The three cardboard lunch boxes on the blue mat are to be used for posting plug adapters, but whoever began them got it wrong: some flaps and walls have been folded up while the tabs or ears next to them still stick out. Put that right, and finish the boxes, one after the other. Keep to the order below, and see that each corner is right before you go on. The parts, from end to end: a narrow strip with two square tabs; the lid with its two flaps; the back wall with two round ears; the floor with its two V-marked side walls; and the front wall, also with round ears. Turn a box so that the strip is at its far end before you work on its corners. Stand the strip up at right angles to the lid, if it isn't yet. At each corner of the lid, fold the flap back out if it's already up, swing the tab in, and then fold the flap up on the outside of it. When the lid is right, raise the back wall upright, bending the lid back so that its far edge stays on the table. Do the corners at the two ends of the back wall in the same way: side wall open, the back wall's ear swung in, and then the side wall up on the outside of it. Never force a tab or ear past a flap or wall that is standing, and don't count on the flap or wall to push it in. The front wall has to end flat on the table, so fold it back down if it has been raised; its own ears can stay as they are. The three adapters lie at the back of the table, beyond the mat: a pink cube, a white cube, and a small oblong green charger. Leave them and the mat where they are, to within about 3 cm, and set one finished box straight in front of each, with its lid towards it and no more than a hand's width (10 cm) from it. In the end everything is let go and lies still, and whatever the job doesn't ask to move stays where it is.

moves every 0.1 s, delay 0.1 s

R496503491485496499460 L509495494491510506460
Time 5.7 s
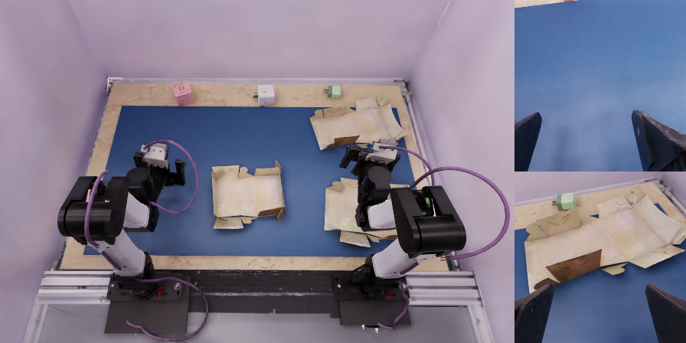C562 R577715385519508598598508480089 L427728383515523596599503483089

R492507482471492498460 L519490488482520511460
R488495467458488499460 L539469487477531515461
R486485458450486500460 L557453488475539517487
R484500442438485503460 L575472479468545518491
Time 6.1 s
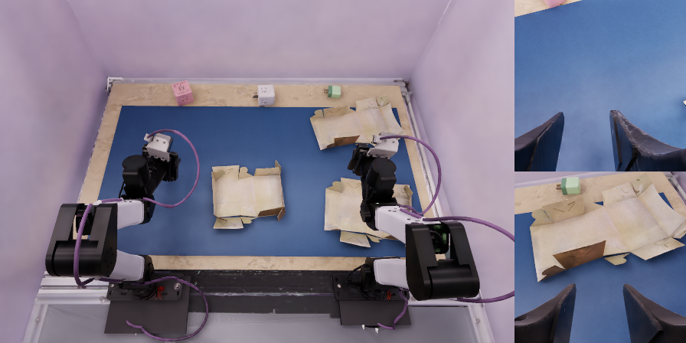C562 R575710383514523596599505484037 L431717383526531591595510470042

R482510424427483505471 L587493468461550520500
R480506410422483509491 L593506463461553519500
R479497401420484512500 L592510462465553517500
R479492404425486514500 L586521464470551514500
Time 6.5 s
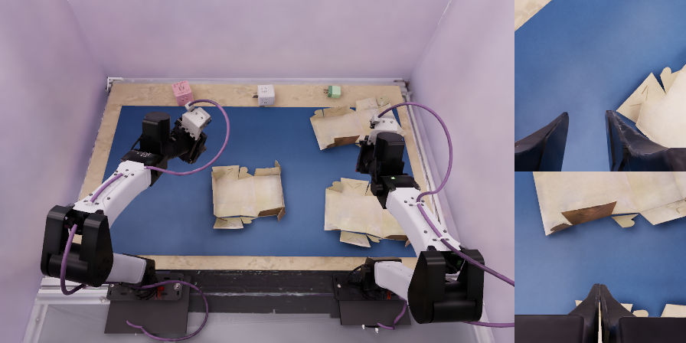C562 R572709375504560580600502493000 L458706384554557563570512429037

R480495409428488516500 L580525467473549511500
R483499421440491514500 L572528476478544506500
R487499436454494512500 L565528483482540503500
R490499453471497509500 L546525485486531500500
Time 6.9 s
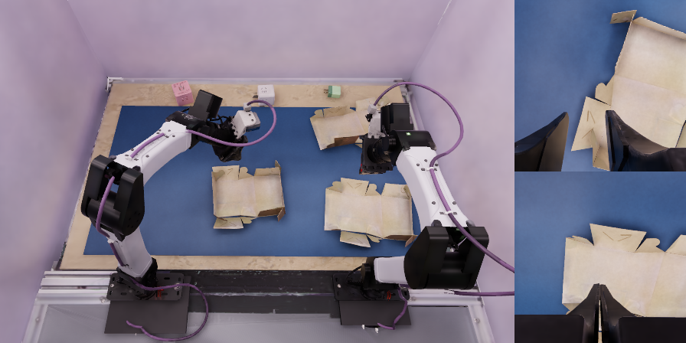C562 R568707360491592538599510499000 L484715381564575519531498405037

R494496469484498506500 L532520488489523499500
R496493484492499504500 L517507488493515497500
R498492493497499503500 L510496490496510496500
R498491497 L506490491498507495500
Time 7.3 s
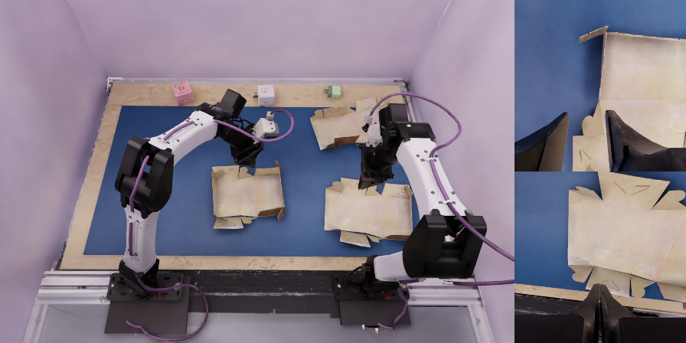C562 R567708351486597519599515499000 L494724379563578499512488401037

R499492499 L506489493498505495500
R499493499 L506489494499504495500
R499496499 L506489494499504496500
L505490496499503496500
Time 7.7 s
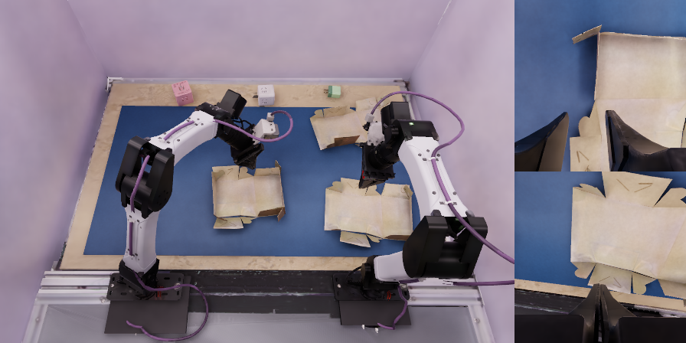C562 R566706350484597519599516499000 L494724378564577496510487401037

L503491497499502497500
L502494498
L500498498
hold
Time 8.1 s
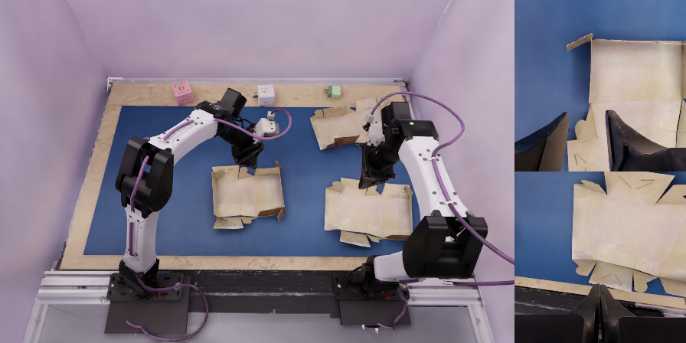C562 R566706350484597518599517499000 L495722377566575494507486401037

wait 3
L504504504502499500500
L509509507504499499500
L512520506503499499500
L514531503
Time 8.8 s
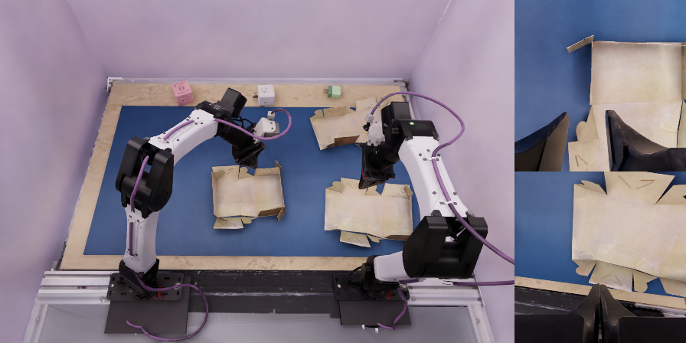C562 R566706350484597518599517499000 L496722378567574495506487401037

L513541497499499501500
L511547495497499503500
L507544497496498504500
L504537498496498504500
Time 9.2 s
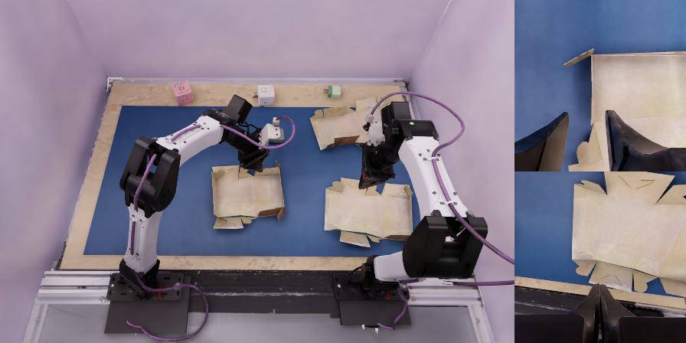C562 R566706350484597518599517499000 L500728377568573494503489401037

L501527499497497503500
L499521499498497503500
L498519499498497503500
L497519498498497503500
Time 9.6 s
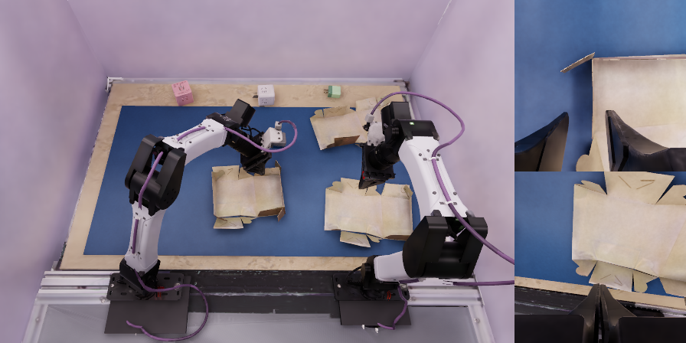C562 R566706350484597518599517499000 L502731377568573494503488401037

L497519497498497503500
L497519497497497504500
L498515498498497503500
L499510501499498503500
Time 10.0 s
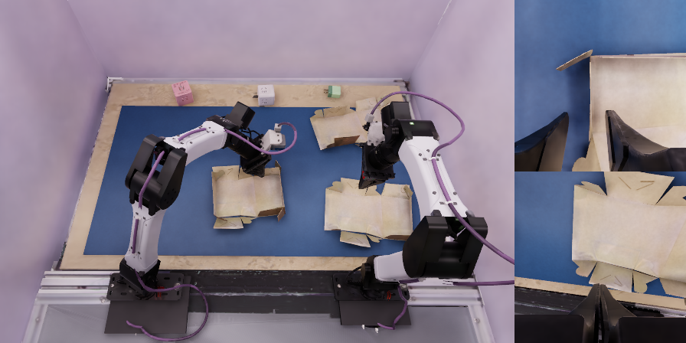C562 R566706350484597519599517499000 L501734376568573493505487401037

L498506501
L498502501
hold
hold
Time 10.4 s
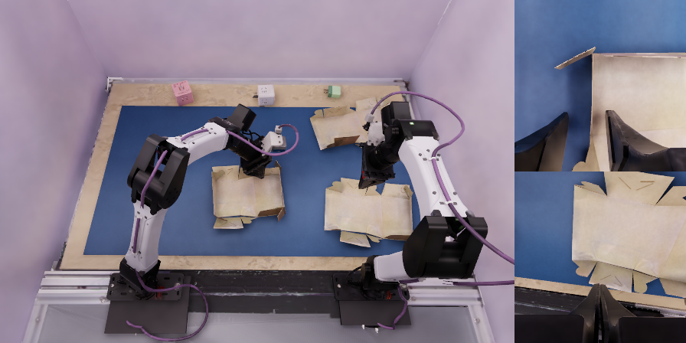C562 R566706350484597519599517499000 L501736377566575494506486401037

L500500500500500500463
L500500500500500500463
L500500500500500500478
hold
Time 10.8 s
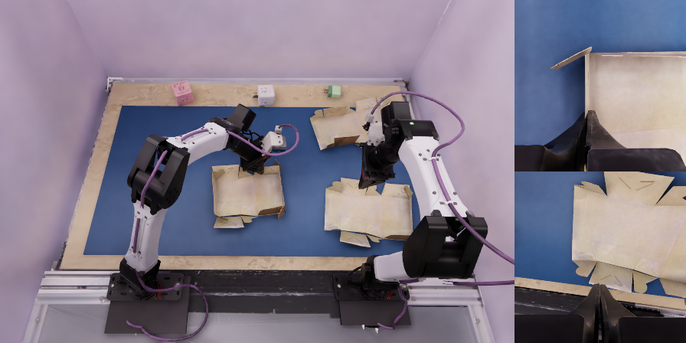C562 R566706350484597519599517499000 L501736377566575494507487401001

hold
hold
L496493513502487499499
L492486525504473498499
L484487527503462498499
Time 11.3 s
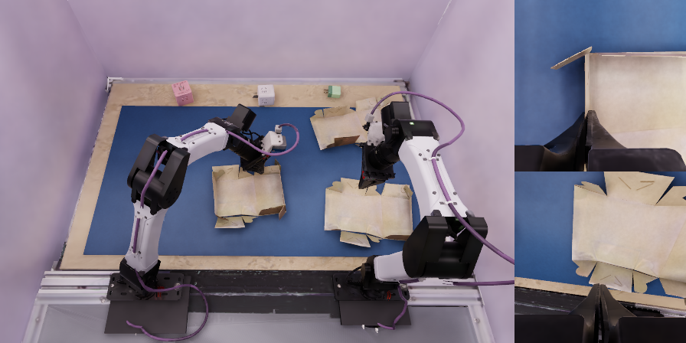C562 R566706350484597519599517499000 L501736377566575497511486402001

L479487526504457498499
L475488521503454498499
L474488516502453498499
L472489512502451499499
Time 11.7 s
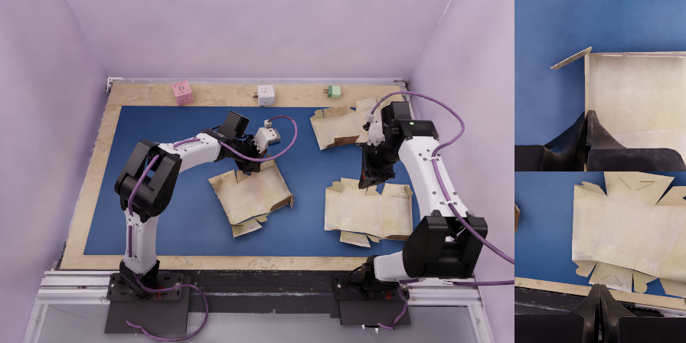C562 R566706350484597519599517499000 L497736379563575520544486411001

L471490509502451499499
L469490504502450499499
L468491500502450499499
L467492494502450499499
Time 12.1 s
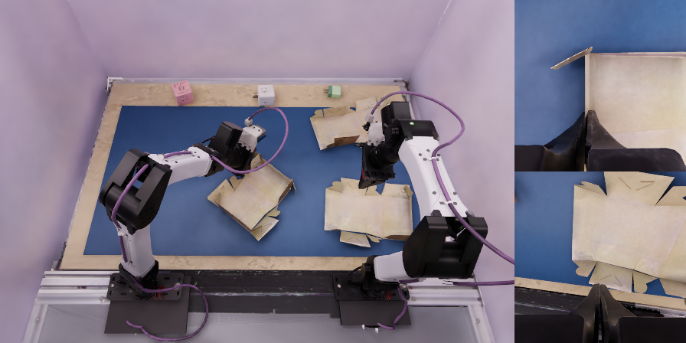C562 R566706350484597519599517499000 L488736379549575544577486438001

L467493490502451499499
L469495485501456501499
L471497481501461503499
L477497483501470503499
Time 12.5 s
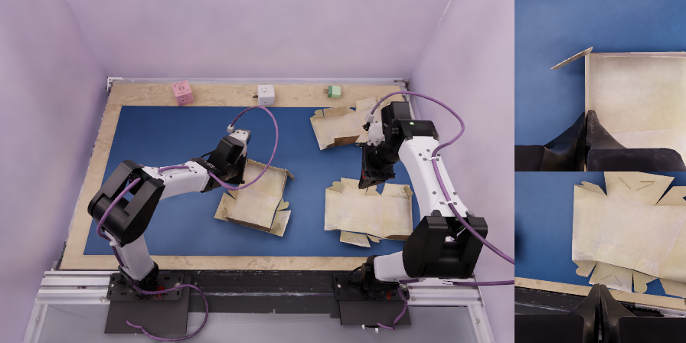C562 R566706350484597519599517499000 L482736374527576559595486474001

L481498486501477503499
L486497495501485502499
L490497503501490501499
L491497503501494502499
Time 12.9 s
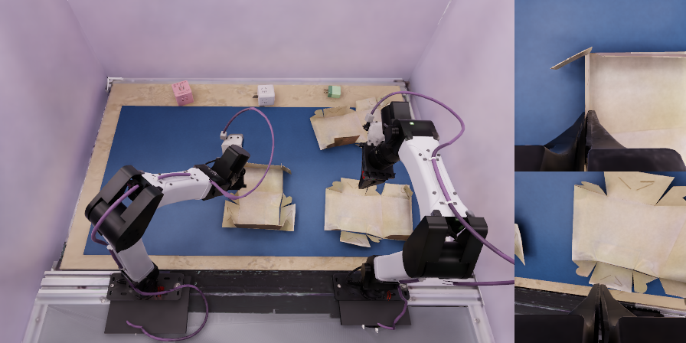C562 R566706350484597519599517499000 L480736370516575564599487492001

L492497503501496502499
L493497502501497502499
L492497503501497503499
L493497502501497503499
L493497502501497503499
L493497502501497503499
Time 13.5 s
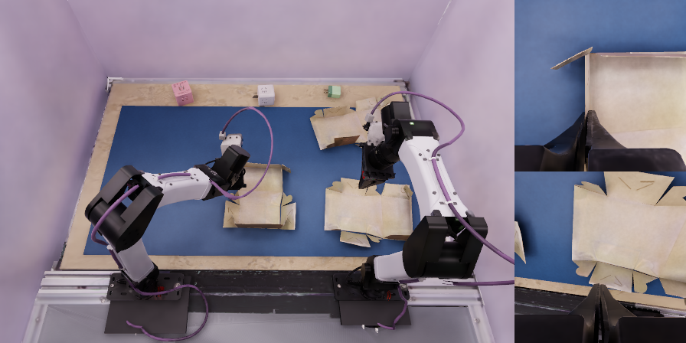C562 R566706350484597519599517499000 L480736371515575564599486494001

L493497502501498503499
L495497502
L497497501
L498497501
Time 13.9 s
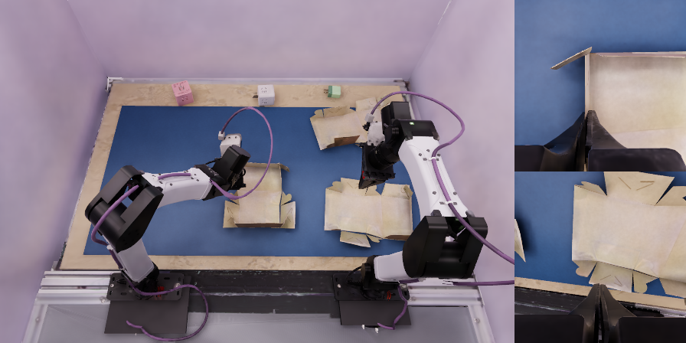C562 R566706350484597519599517499000 L479736371512575564599487496001

L500497501
L501497501
L502497501
L502498501
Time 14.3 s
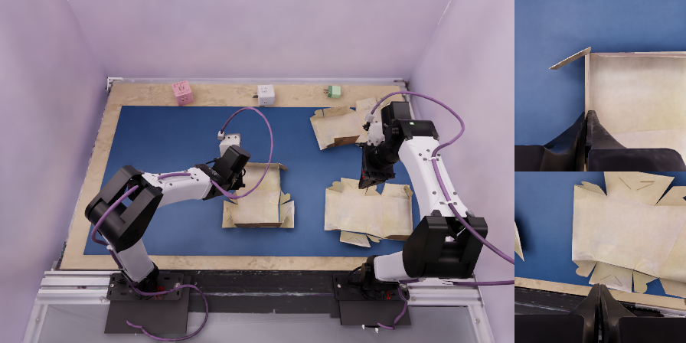C562 R566706350484597519599517499000 L478736371510576565599489497001

L503498501
L503498501
L503497501
L503498501
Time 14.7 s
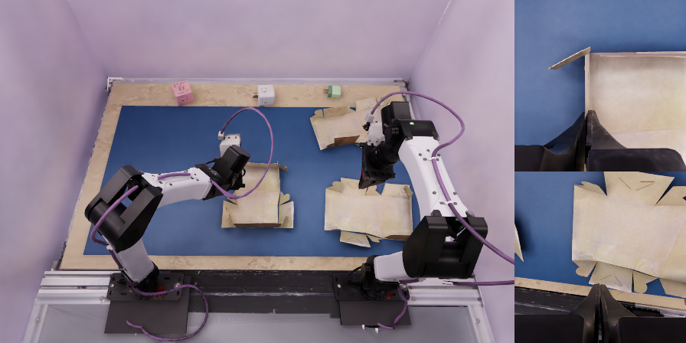C562 R566706350484597519599517499000 L478736371510576564599490496001

L503498501
L503498501
L503498501
L503498501
L503498501
L503498501
L503498501500500498536
L502498501500500498536
L502499501500500498529
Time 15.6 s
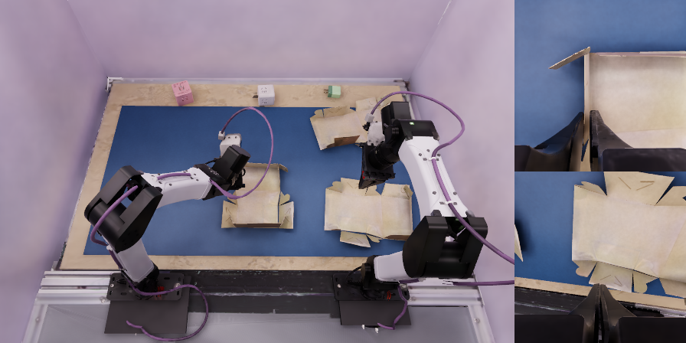C562 R566706350484597519599517499000 L478736370511576564599489496021

L501499501
hold
hold
hold
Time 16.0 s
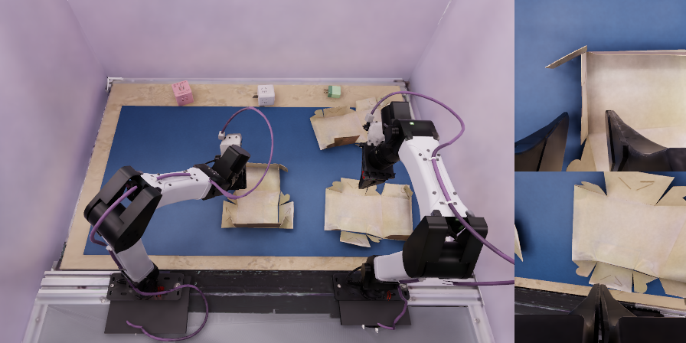C562 R566706350484597519599517499000 L478736370512576564599489495037

R482498501500505502500 L495495495499498502500
R464495501501509504500 L491490487496498504500
R437495499502509507500 L491476483497498503500
R419496496503507510500 L492465481498499503500
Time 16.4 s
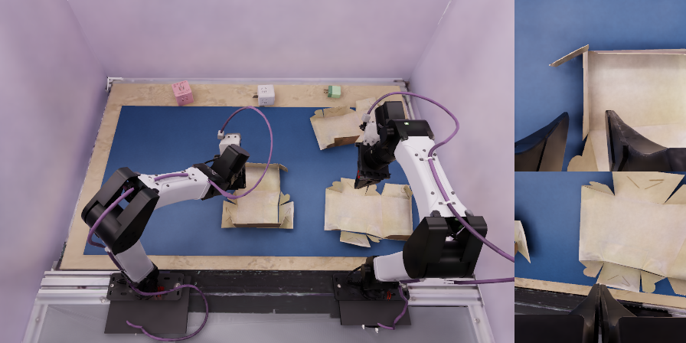C562 R561706350483597518598518497000 L478734369512576564599489496037

R411499493504506512500 L493462481498499503500
R409504491503506513500 L493466480497499504500
R411514489500505513500 L502485479486505500500
R412521489498504513500 L509501479475512496500
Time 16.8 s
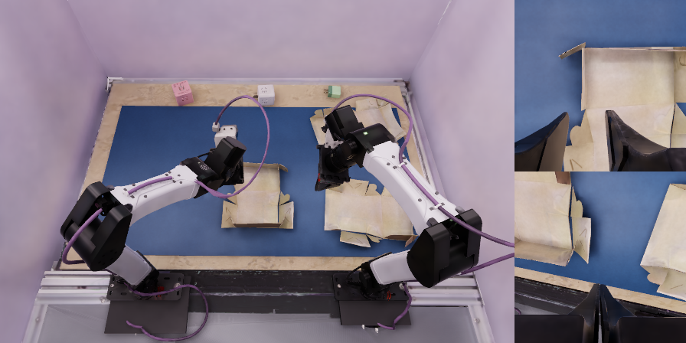C562 R532705347473594521596528501000 L478719367514575565599485495037

R424534490495503511500 L518509490466515488500
R435544489493502509500 L521513500460516483500
R457543489493503506500 L519521505461515481463
R472537490494502504500 L517524501463514480463
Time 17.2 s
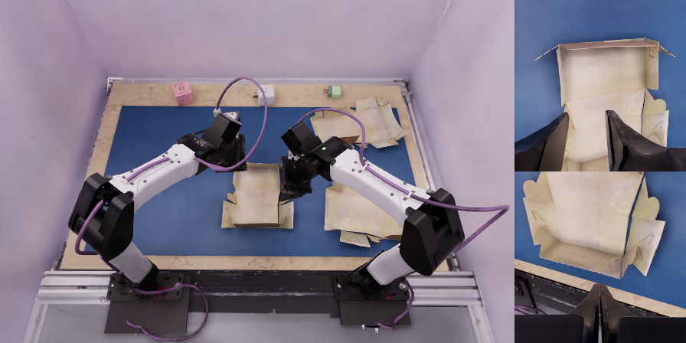C562 R510714343465592516594535501000 L482715371530583546595470492030

R484523493496502503500 L512525491470512484478
R491512495497501503500 L509521488476510487500
R495507495498501502500 L507515485484508492500
R497507493 L506511486489506495500
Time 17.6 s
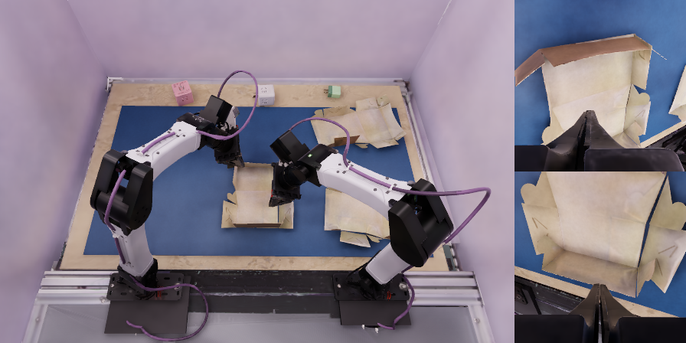C562 R505720343464592515593537498000 L484720374546586523588454496000

R498507493 L505509487492505498500
R499507492 L503509489493504499500
R500507492 L502510490493504500500
R500505494 L502510491494504501500
